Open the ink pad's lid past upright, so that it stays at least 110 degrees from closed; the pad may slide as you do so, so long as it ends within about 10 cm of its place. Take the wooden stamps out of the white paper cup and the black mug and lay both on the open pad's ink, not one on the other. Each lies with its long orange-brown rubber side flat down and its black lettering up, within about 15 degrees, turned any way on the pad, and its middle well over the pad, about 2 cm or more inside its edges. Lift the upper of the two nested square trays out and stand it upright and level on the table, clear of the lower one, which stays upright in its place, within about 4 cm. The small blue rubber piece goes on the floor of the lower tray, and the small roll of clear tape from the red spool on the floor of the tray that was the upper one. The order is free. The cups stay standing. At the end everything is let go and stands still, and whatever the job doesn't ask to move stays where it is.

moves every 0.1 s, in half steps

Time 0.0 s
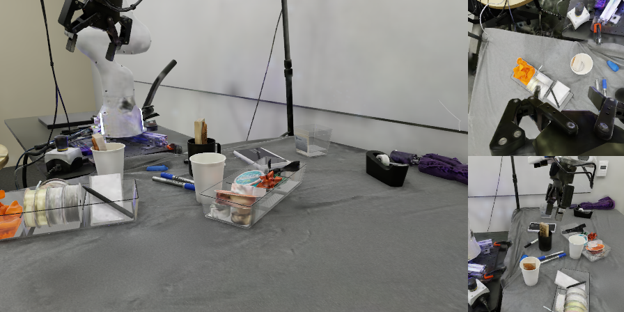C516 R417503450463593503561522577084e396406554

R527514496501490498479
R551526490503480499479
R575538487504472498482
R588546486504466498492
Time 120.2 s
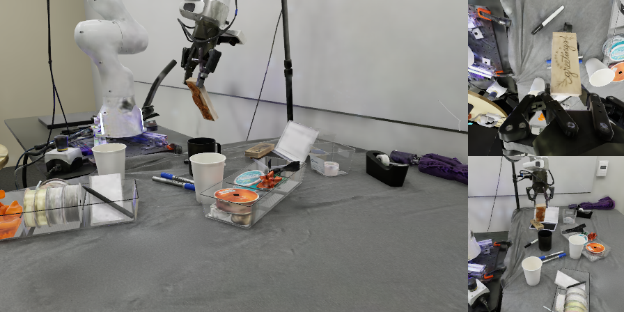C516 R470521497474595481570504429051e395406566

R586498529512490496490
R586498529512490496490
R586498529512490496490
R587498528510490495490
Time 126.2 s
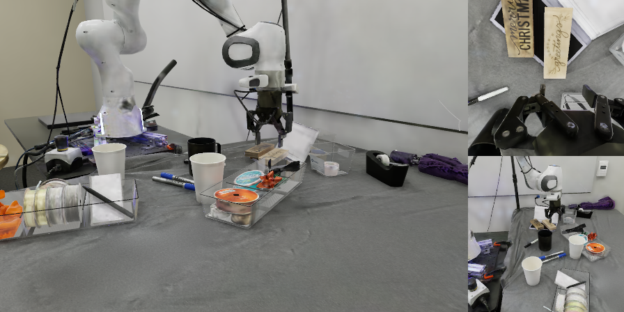C516 R524565507502600498587497451072e439424537

R473334520504502505516
R473340520507502504508
R473386520505502503500
R474432519505500503500
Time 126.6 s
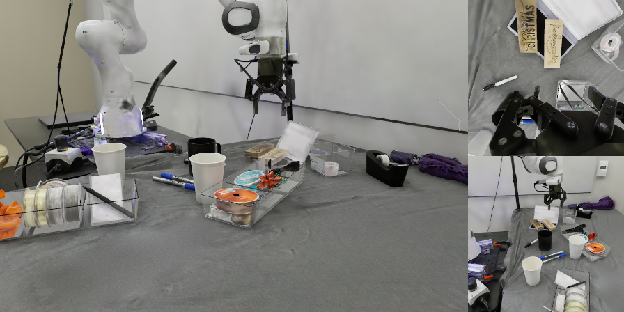C516 R524544507502600497587497451084e429416544

R475470520507500504500
R477492521507502504500
R482496520507502504500
R486494517508502503500
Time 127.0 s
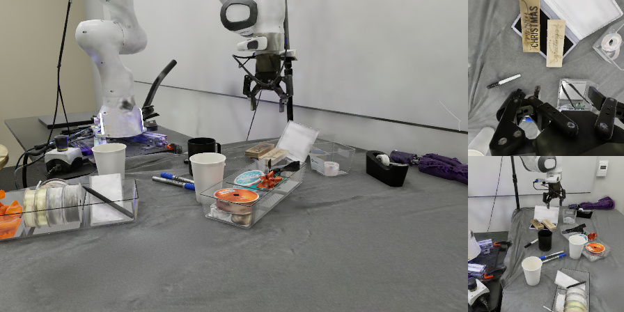C516 R522543508501600498587498451084e427414545

R489490514506502502500
R492490509
R495490504
R496494502
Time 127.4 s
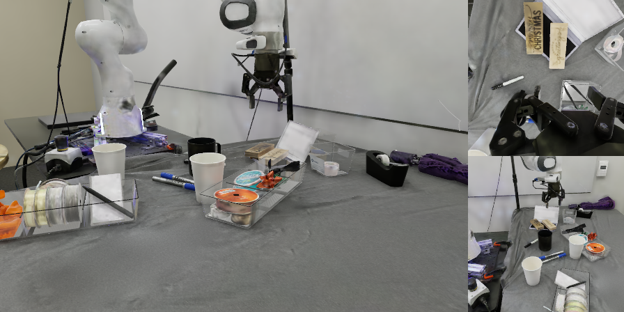C516 R521542509500600500587500450084e426414545

hold
hold
hold
hold
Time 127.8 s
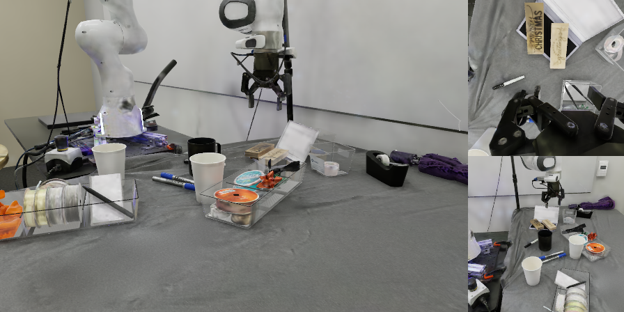C516 R521542509500600500587500450084e426414545

hold
hold
hold
hold
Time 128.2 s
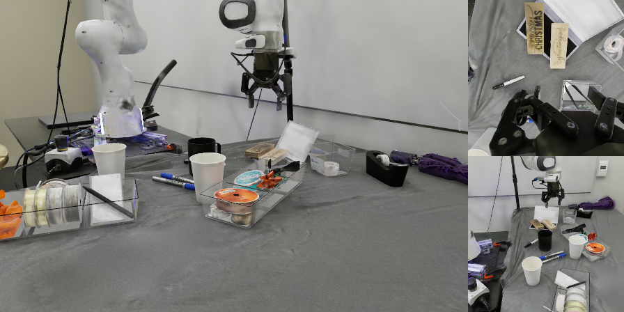C516 R521542509500600500587500450084e426414545

hold
hold
hold
hold
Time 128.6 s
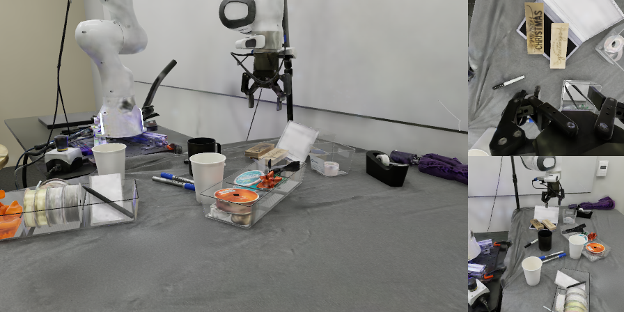C516 R521542509500600500587500450084e426414545

hold
hold
hold
hold
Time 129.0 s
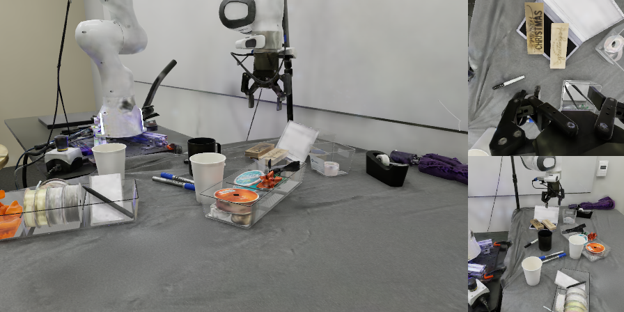C516 R521542509500600500587500450084e426414545

done
